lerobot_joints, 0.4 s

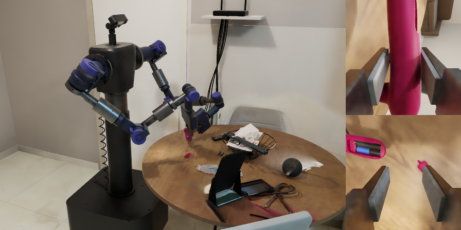R joints 140 -98 -101 -75 23 115 0, 437 -3 136, -2 29 -96, 65 -72 -23, 34. L joints 55 92 -91 -66 -66 111 -1, 379 130 74, -51 -74 -44, -27 -35 90, 29. Camera 937 -1678 887, -32 88 -34, 94 34 0
{"right_j1.pos": 139.9, "right_j2.pos": -97.8, "right_j3.pos": -101.4, "right_j4.pos": -75.0, "right_j5.pos": 23.0, "right_j6.pos": 114.7, "right_j7.pos": 0.1, "right_grip.pos": 37, "left_j1.pos": 54.7, "left_j2.pos": 92.2, "left_j3.pos": -90.7, "left_j4.pos": -66.0, "left_j5.pos": -65.5, "left_j6.pos": 111.4, "left_j7.pos": -0.7, "left_grip.pos": 32}

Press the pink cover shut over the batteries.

{"right_j1.pos": 142.1, "right_j2.pos": -102.1, "right_j3.pos": -104.6, "right_j4.pos": -71.3, "right_j5.pos": 10.0, "right_j6.pos": 118.5, "right_j7.pos": 29.8, "right_grip.pos": 36, "left_j1.pos": 54.7, "left_j2.pos": 92.1, "left_j3.pos": -90.7, "left_j4.pos": -66.0, "left_j5.pos": -65.5, "left_j6.pos": 111.3, "left_j7.pos": -0.7, "left_grip.pos": 0}
